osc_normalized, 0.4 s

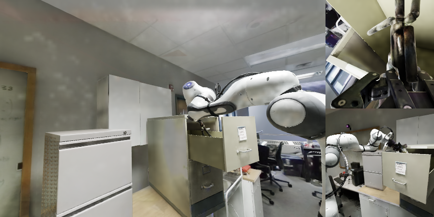R 594 -327 732, 36 -76 -54, 63 62 -46, 24. Camera 53 510 729, 74 -67 10, -67 -74 -3

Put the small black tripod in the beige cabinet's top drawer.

[-0.021, -0.394, -0.314, 0.453, -0.070, -0.077, 0.99]
